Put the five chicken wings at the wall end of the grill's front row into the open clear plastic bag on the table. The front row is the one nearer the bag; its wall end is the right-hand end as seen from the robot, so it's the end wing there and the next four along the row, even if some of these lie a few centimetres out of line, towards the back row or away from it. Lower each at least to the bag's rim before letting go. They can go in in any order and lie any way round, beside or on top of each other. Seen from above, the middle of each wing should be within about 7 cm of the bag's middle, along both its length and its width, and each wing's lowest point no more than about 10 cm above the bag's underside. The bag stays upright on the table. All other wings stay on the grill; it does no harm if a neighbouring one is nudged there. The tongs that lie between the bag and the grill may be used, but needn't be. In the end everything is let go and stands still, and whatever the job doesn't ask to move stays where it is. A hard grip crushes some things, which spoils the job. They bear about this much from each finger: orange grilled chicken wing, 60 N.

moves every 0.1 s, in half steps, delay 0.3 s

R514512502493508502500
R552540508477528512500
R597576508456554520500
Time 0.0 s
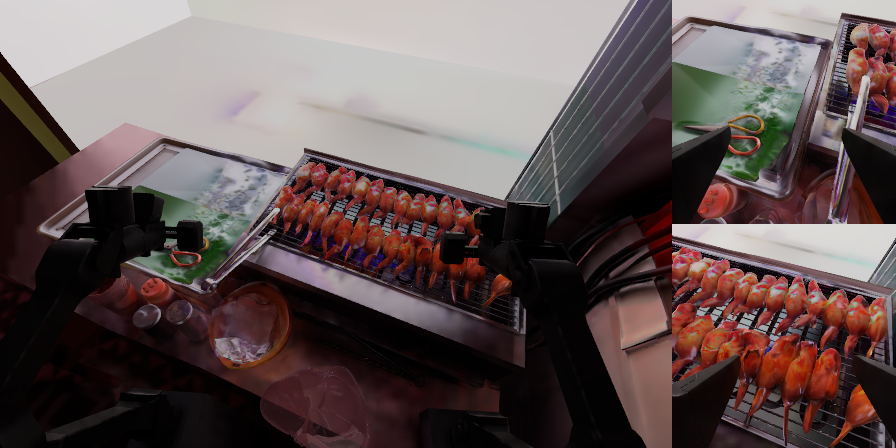C550 R578632349505566575600497495086 L412632358505565576600501493086

R628598493444574525500
R633600475442578524500
R612584465450570520500
R572554472468546512500
R529522488488520505500
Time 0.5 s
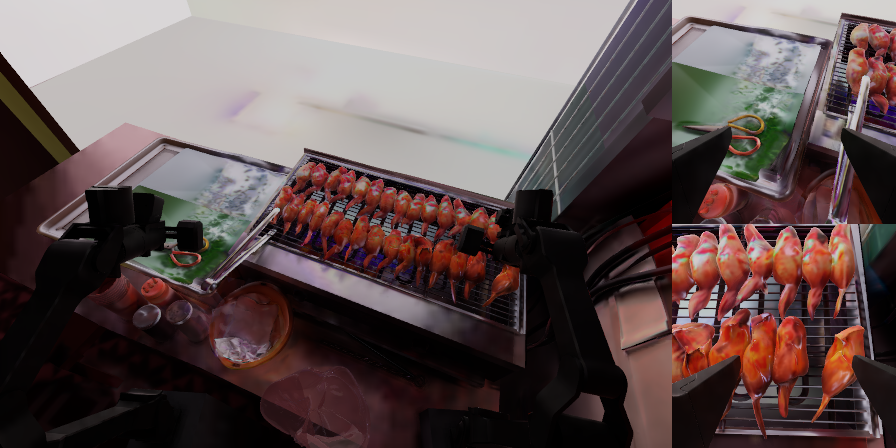C550 R598648349519587546590503457086 L412632358505565576600501493086

R506504500
hold
hold
hold
R501510498500504500476
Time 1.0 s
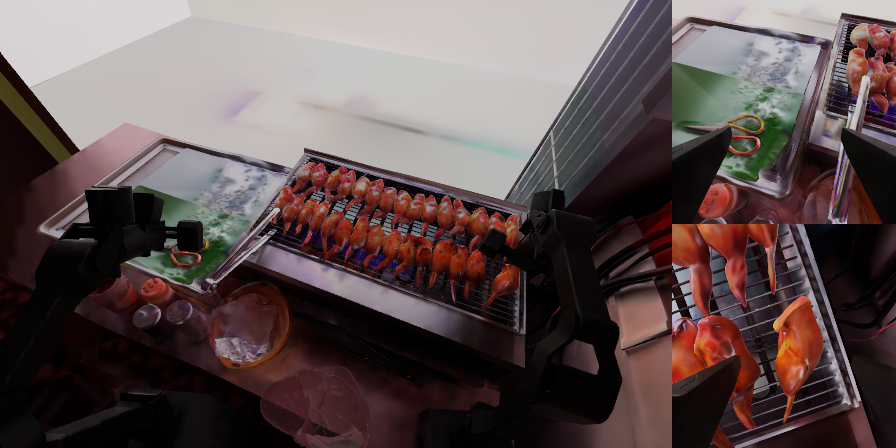C550 R610657344521595522575498434086 L412632358505565576600501493086

R503522497500508500476
R505530494500510500489
R505528494500508500509
R504526495500508500500
R504524495500508500500
R504520495501508498500
R503518497
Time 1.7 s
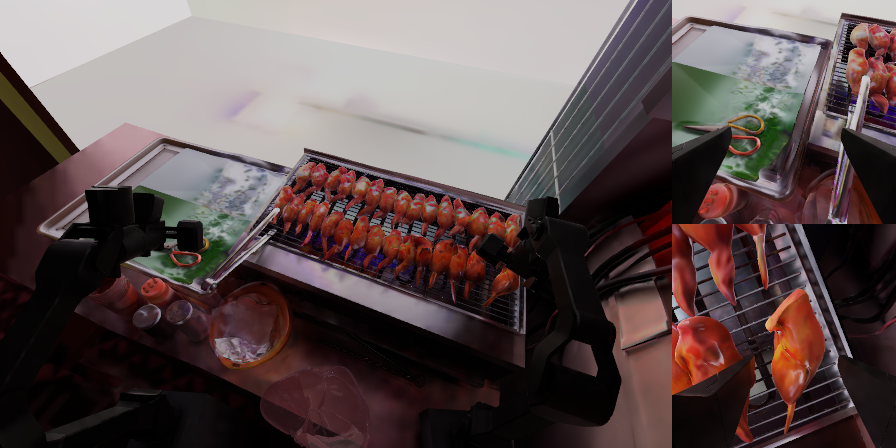C550 R611663343523595520571498430062 L412632358505565576600501493086

R503514497500504500500
R503512500
R501512498
R501514498
R500512500
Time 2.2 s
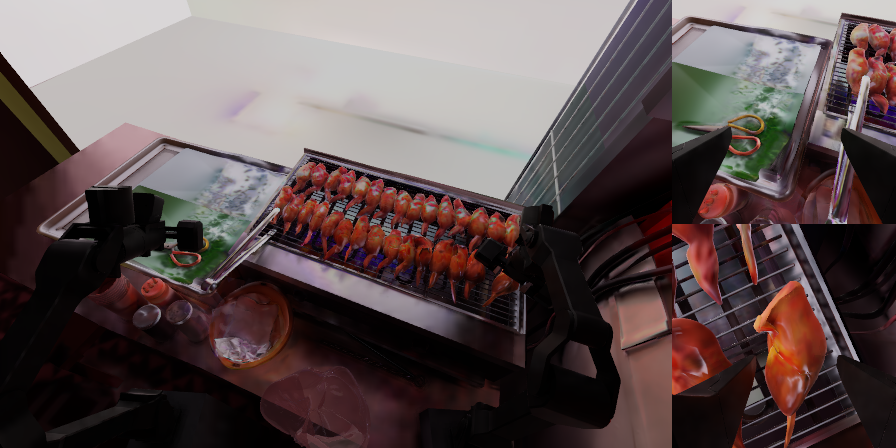C550 R611667343524595520568498427062 L412632358505565576600501493086

R500512500
R500510500
R500510500
R500510500
R500512500
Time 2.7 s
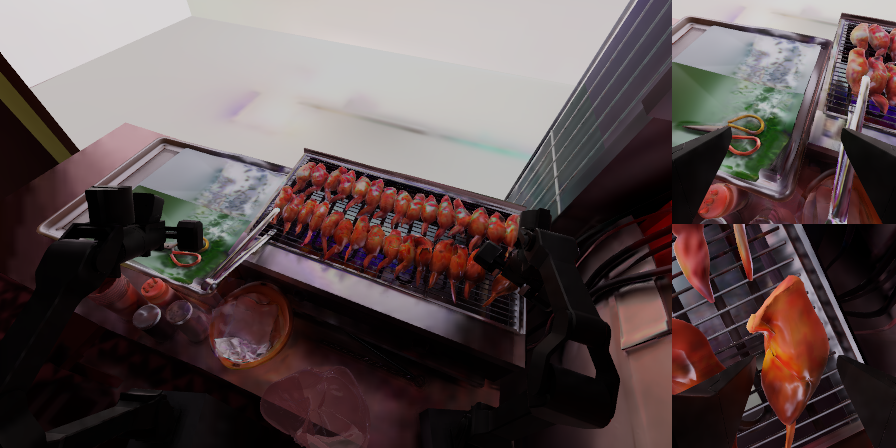C550 R612670342524595520568498426062 L412632358505565576600501493086

R500510500
R500510500
R500510500
R500510500
R500508500
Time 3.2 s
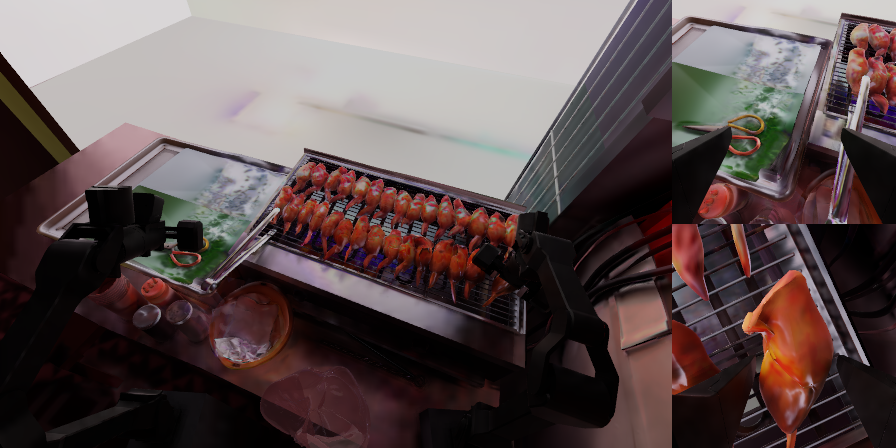C550 R612672342524595520568498426062 L412632358505565576600501493086

R498510499
R500506500
hold
hold
hold
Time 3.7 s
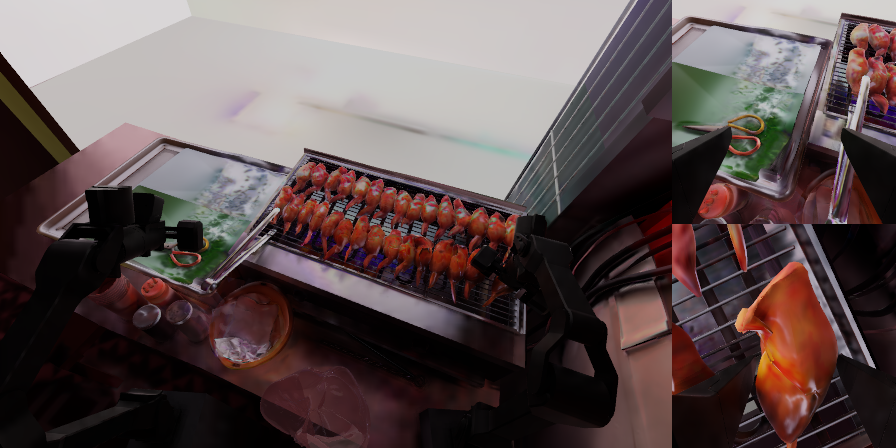C550 R612674342524595520568498426062 L412632358505565576600501493086

hold
R500500500500500500494
R500498500500500500494
R500498500500500500488
R500500500500500500488
R500500500500500500488
R500500500500500500488
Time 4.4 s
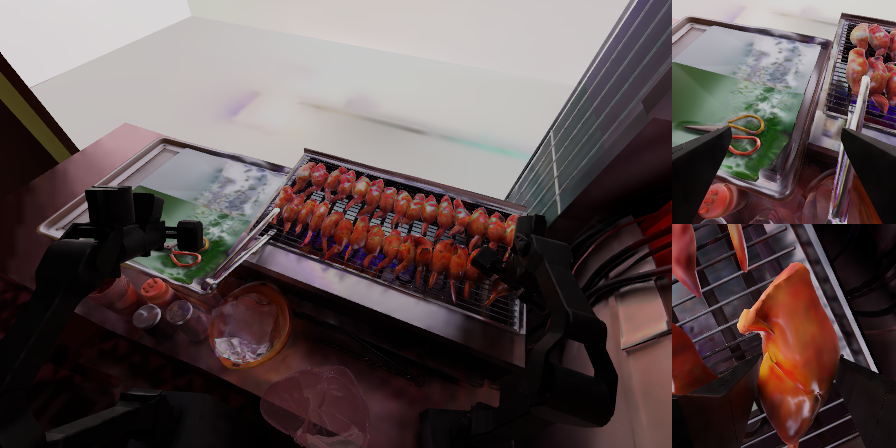C550 R612674342524595520568498426052 L412632358505565576600501493086

R500488500500500500494
R500476500500500500488
R500468500500500500494
R500468500501500498494
R500468500500500500494
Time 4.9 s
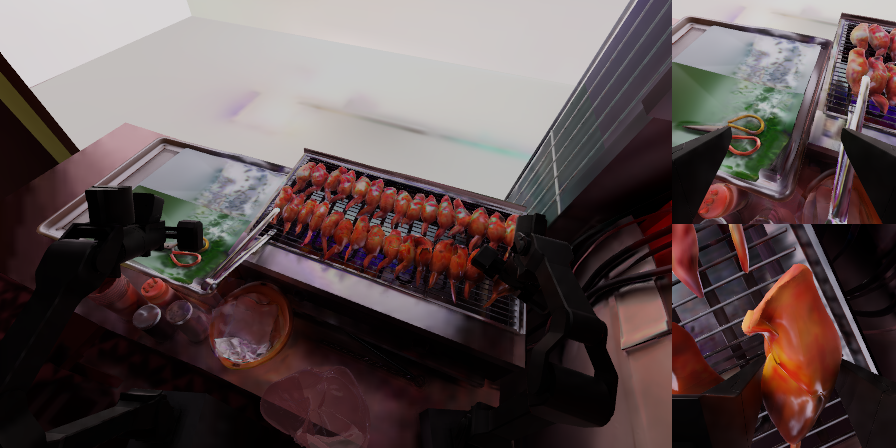C550 R612672342524595519568498426044 L412632358505565576600501493086

R502468501500500500504
R502478501
R500480500
R500476500
R500468500
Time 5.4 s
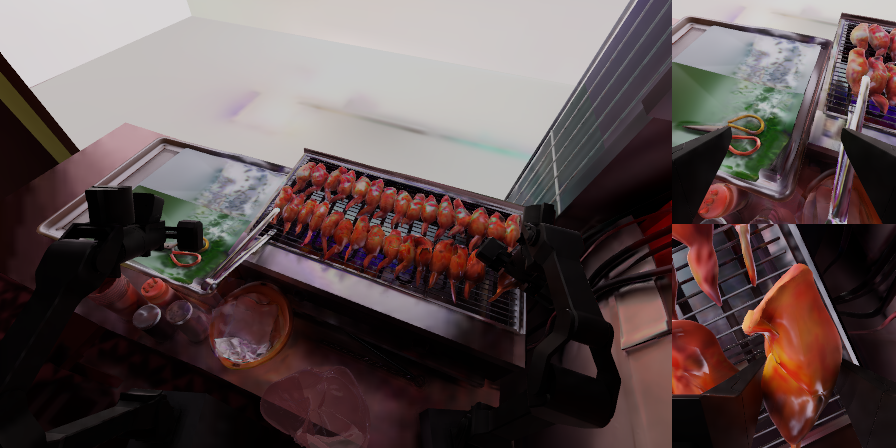C550 R612665343524595519568498426043 L412632358505565576600501493086

R500468500
R500468503
R500470503
R500480500
R501492498
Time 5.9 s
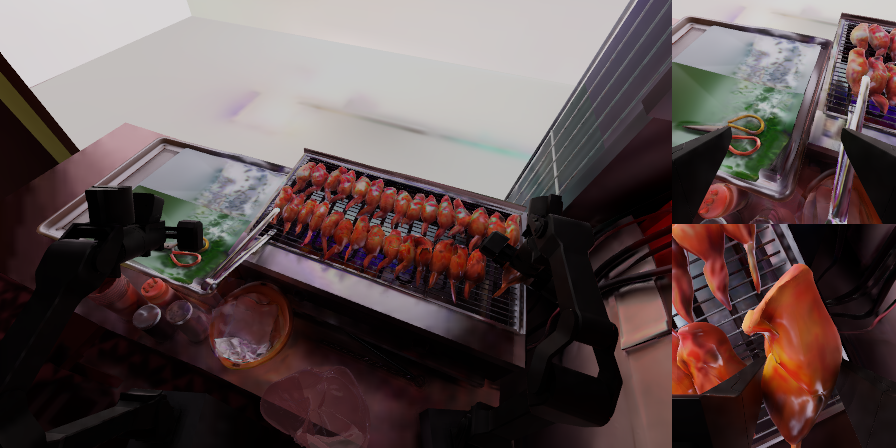C550 R612659343524595519568498426043 L412632358505565576600501493086

hold
hold
hold
R495500503
R476500509500492500500
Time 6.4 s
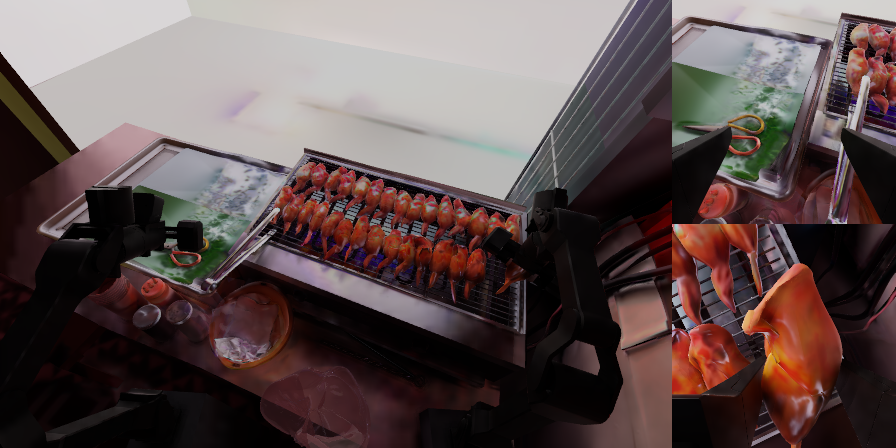C550 R612656343524595519568498426043 L412632358505565576600501493086

R457500516500484500500
R433504522500474500500
R412504522500468500500
R392504520500460500500
R374506517500454500500
R359506510500448500500
R348508498500446500500
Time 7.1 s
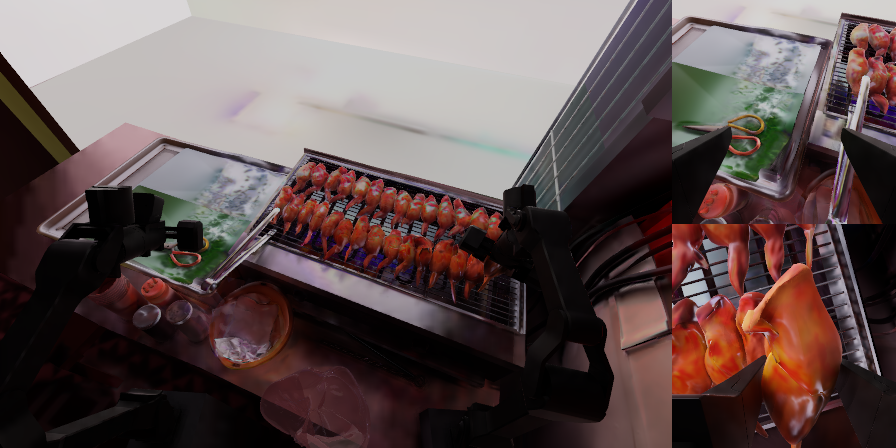C550 R597656347520595523581498441043 L412632358505565576600501493086

R342506484500442500500
R338508467500438500500
R338508452500436500500
R340510434500436500500
R347508420500436500500
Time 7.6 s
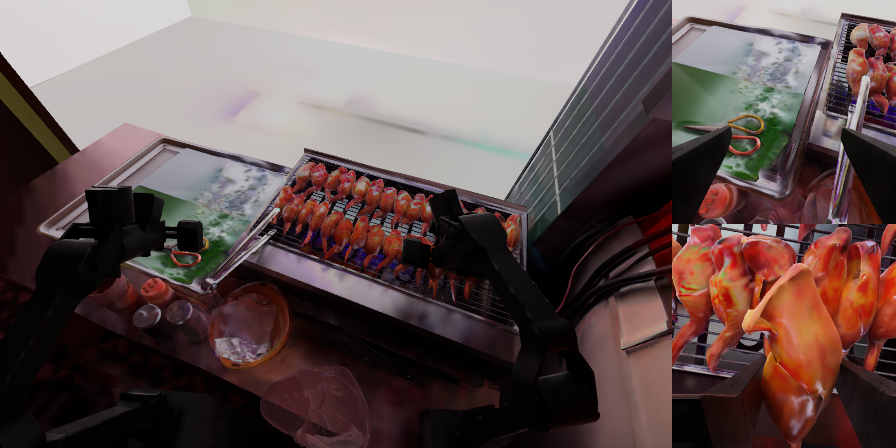C550 R556658345505595530599498489043 L412632358505565576600501493086

R360508408500436500500
R375508397500436500500
R389508390500440500500
R403508386500442500500
R421508386500446500500
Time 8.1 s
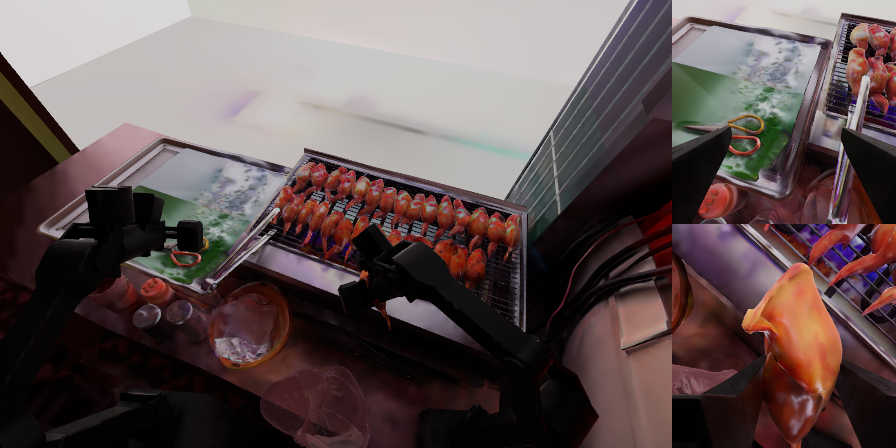C550 R523660327490595529592498538043 L412632358505565576600501493086

R437508392502452501500
R452508403500458500500
R463506415500464500500
R473502431500470500500
R484502449500478500500
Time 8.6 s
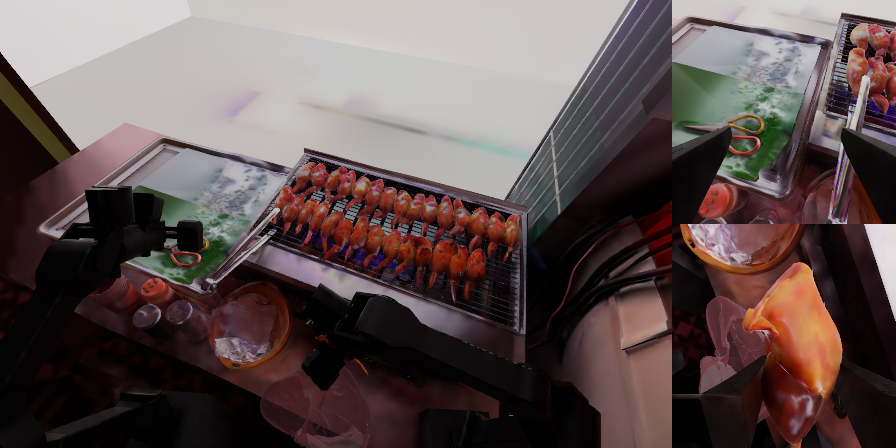C550 R502662300477595521565499576043 L412632358505565576600501493086

R491500471500486500500
R496500489
R500500497
hold
hold
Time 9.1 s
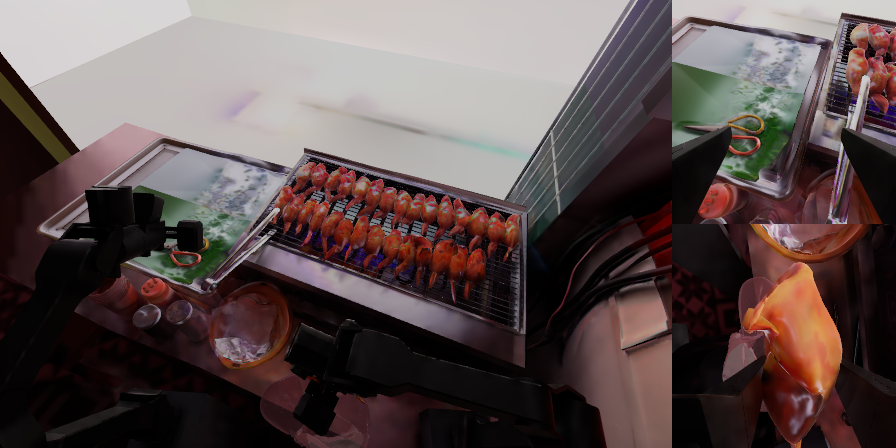C550 R497663286474595516548499588043 L412632358505565576600501493086

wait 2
R497508503
R489526504
R478554507
R474582509
R474600509
R478614507500498500500
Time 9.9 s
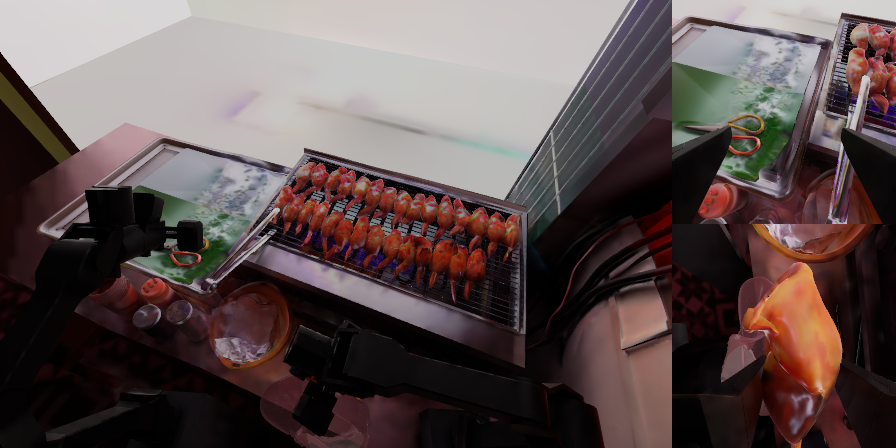C550 R496666287474595516548499588043 L412632358505565576600501493086

R489620504
R499618502500496500500
R507610498
R514598496
R519580493
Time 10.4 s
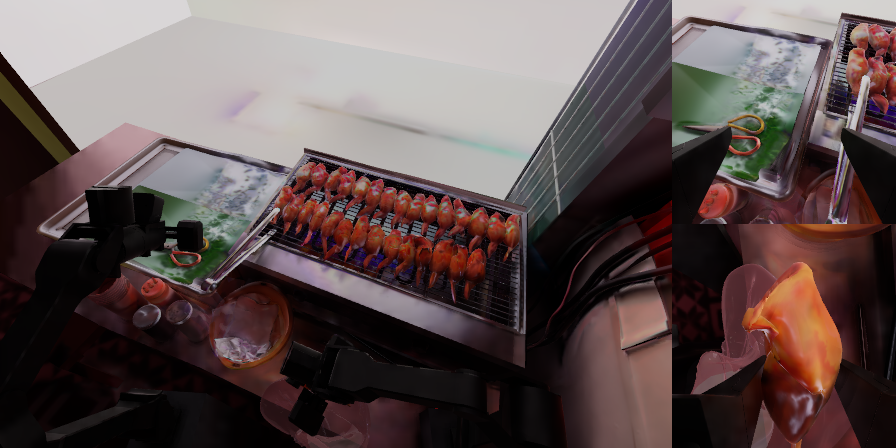C550 R491693288474595515547499588043 L412632358505565576600501493086

R518558495
R514534496
R504514498
hold
hold
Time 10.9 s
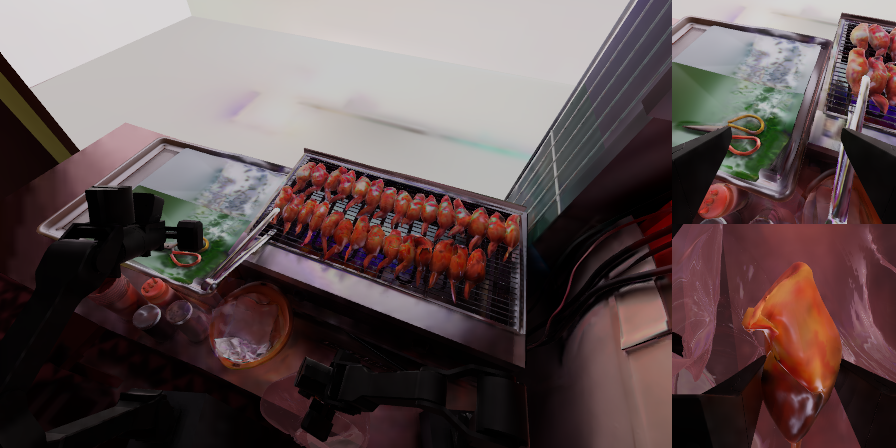C550 R496713287474595515546499589043 L412632358505565576600501493086

hold
hold
R500498500500498500519
R500498500500498500519
R499498502502500501512
hold
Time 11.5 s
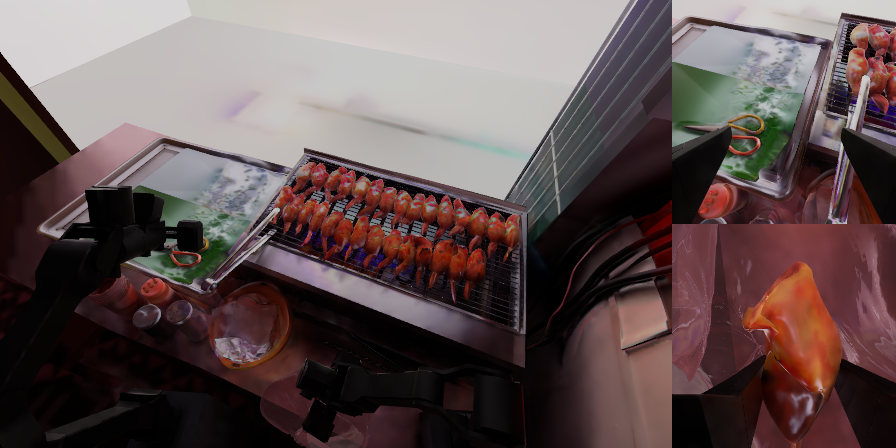C550 R496714287474595515546499589046 L412632358505565576600501493086

hold
hold
hold
R500496500
R492482503
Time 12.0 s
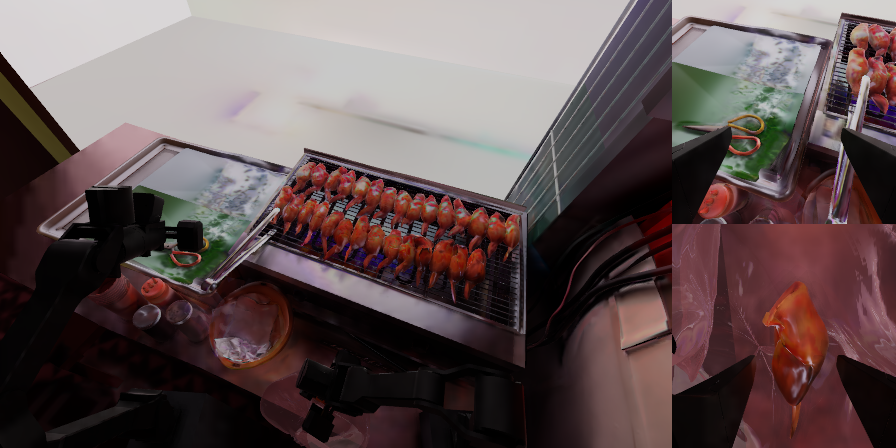C550 R496713287473595515546499589062 L412632358505565576600501493086

R485464508
R480444511
R478428513
R481412513
R487400512
R495392509
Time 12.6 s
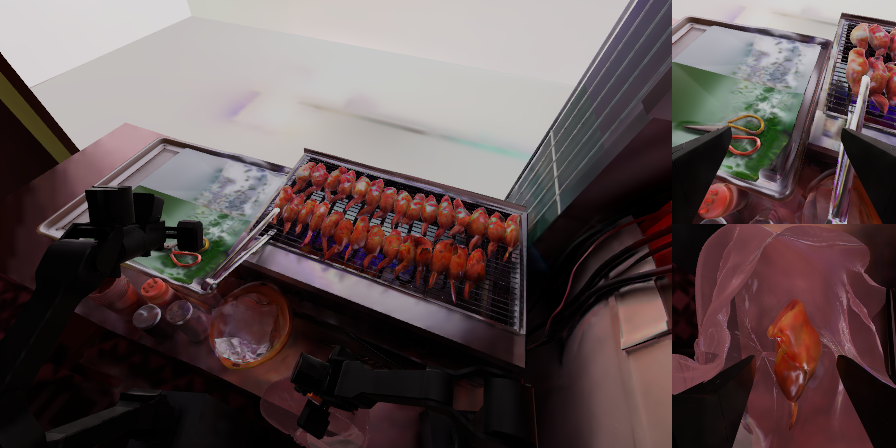C550 R493705288473595515546499589062 L412632358505565576600501493086

R503390505
R511392502
R518398500
R524408497
R525424495
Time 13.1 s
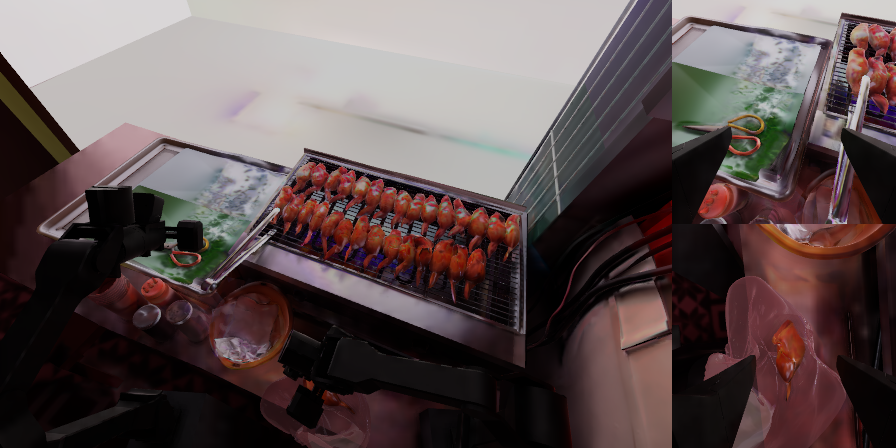C550 R491680291473595516546498589062 L412632358505565576600501493086

R521442494
R513466498
R506486500
hold
hold
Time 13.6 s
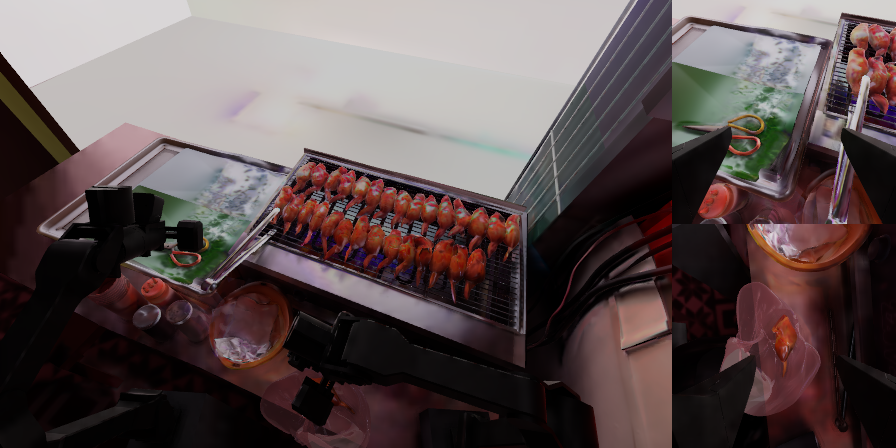C550 R496660290473595516546498589062 L412632358505565576600501493086

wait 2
R500500506500502500500
R506500524500508500500
R515498550500518500500
R526498573500528500500
R537498591499538502500
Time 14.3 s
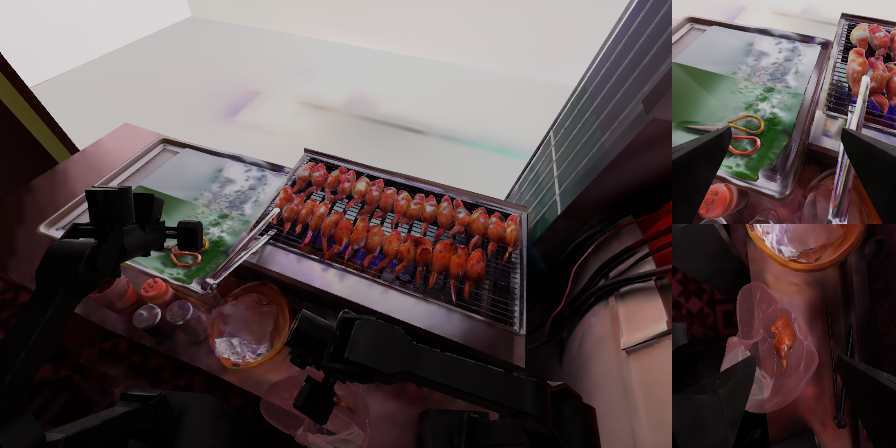C550 R496660291473595516547499588062 L412632358505565576600501493086

R553500607499546502500
R571500620498552499500
R588500627498554499500
R607498627500558500500
R627500622500562500500
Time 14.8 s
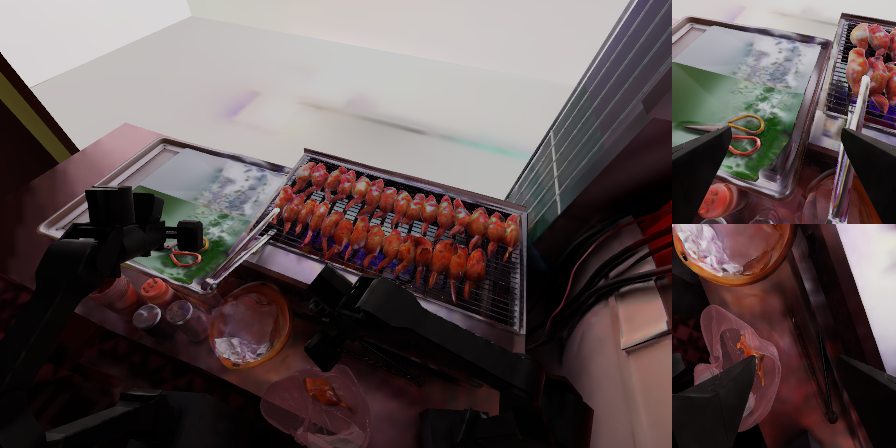C550 R505660312478595522571499571062 L412632358505565576600501493086

R641500612500564500500
R654500600500564500500
R664502582500564500500
R669502565500562500500
R666502547500558500500
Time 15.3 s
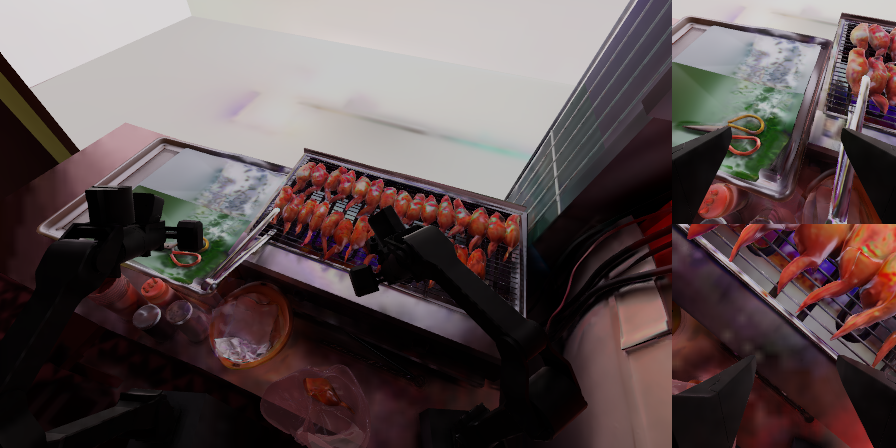C550 R535660342493595530597499526062 L412632358505565576600501493086

R657502530500554500500
R644500517500548500500
R625502506500542500500
R603502497500534500500
R576502495500524500500
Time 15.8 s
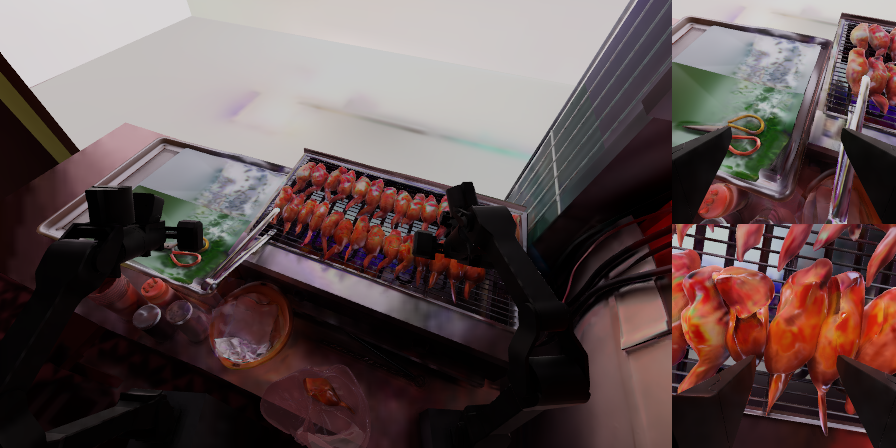C550 R579660356510595529596499472062 L412632358505565576600501493086

R545500497500514500500
R517500499500506500500
hold
hold
hold
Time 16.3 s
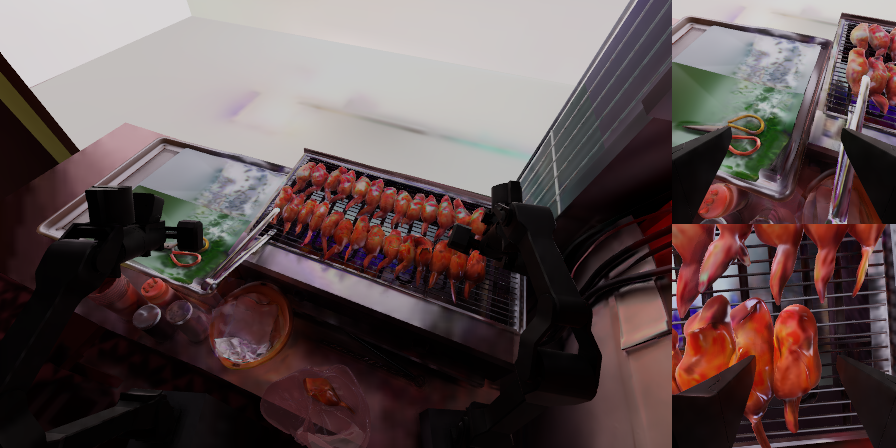C550 R595660355515595527589499455062 L412632358505565576600501493086

hold
R510506495
R516514488
R520518486
R515512489
R504512495
R500516500
R500520500
